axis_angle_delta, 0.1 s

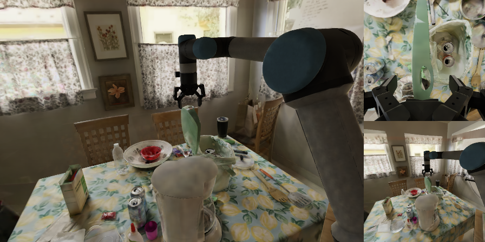R 701 -111 446, 0 1 -100, -54 -84 0, 85. Camera 156 522 693, 64 -68 -36, -74 -67 -6

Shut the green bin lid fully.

position: -1.5 -2.4 -3.4; rotation: -0.25 -0.95 -0.19 0.2; gripper: 8.5
